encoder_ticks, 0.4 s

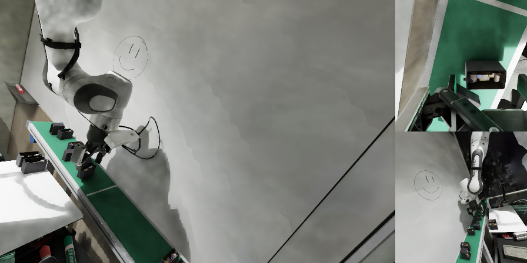R joints -1 10 3 -146 -1 156 -100, 452 21 92, 0 0 -100, -97 -24 0, 77. Camera 92 -425 511, 91 34 -23, 41 -79 45
2040,2163,2083,382,2032,3821,911,77

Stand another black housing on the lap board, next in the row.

2034,2203,2088,386,2033,3855,905,66
